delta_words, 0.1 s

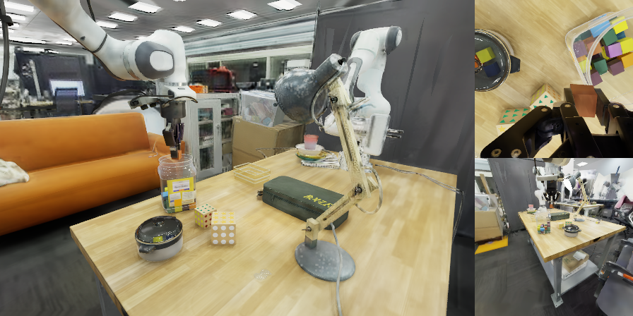R -198 207 730, -2 100 4, 6 -3 100, 26. Camera 440, 0 29 96, 100 -1 0

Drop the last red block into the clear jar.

R left 16 up 5 away 56 tipnear 2 cw 1 tipright 1 close 26
